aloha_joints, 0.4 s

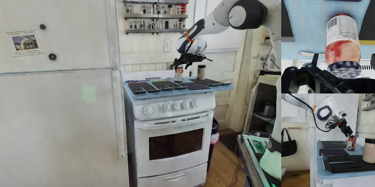R joints -3 20 -50 -106 23 153 -9, 572 488 155, 46 33 -82, -57 82 1, 88. Camera -641 331 311, 88 37 -28, 38 -92 -4
[-0.046, 0.348, -0.872, -1.859, 0.400, 2.664, -0.154, 1.00]

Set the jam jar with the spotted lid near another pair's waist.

[-0.143, 0.440, -0.794, -1.776, 0.478, 2.661, -0.216, 0.54]
